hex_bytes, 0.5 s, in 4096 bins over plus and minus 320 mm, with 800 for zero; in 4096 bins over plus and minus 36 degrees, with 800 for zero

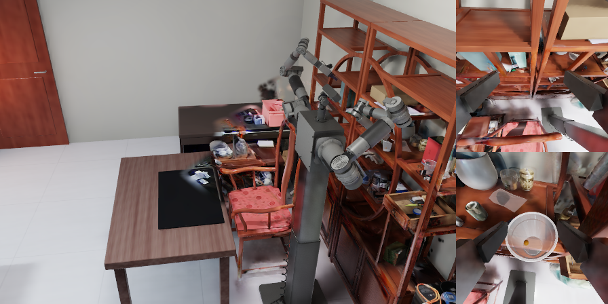R 944 1095 2055, 78 61 16, 27 -10 -96, 57. L 702 877 2529, 78 62 8, 13 -3 -99, 80. Camera 1428, 0 50 87, 100 0 0

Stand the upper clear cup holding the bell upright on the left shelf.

8697BA9715E0873AF94A5800800800800800800006
